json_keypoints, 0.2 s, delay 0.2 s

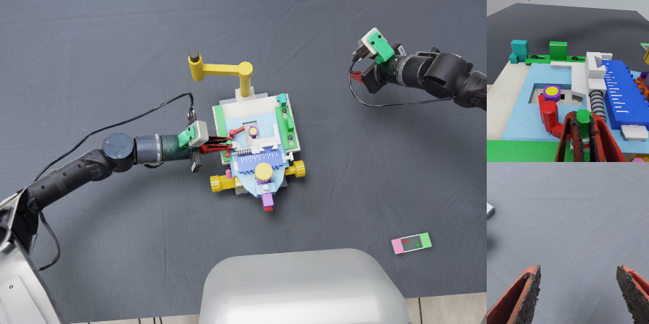R 595 -269 169, 55 34 -77, 59 -80 7, 55. L 458 56 130, 6 -96 -27, -100 -7 2, 11. Camera 169 47 1035, 26 -3 -97, -10 -99 0
{"right": {"points": [529.2, -309.5, 260.5, 572.5, -238.7, 166.1, 617.0, -298.6, 171.2]}, "left": {"points": [450.3, 171.4, 163.0, 442.1, 55.1, 130.7, 472.9, 57.2, 130.0]}}

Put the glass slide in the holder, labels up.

{"right": {"points": [529.1, -309.5, 260.5, 572.3, -238.5, 166.1, 617.0, -298.8, 171.2]}, "left": {"points": [450.6, 172.3, 161.1, 435.3, 55.5, 128.6, 481.0, 58.8, 127.5]}}
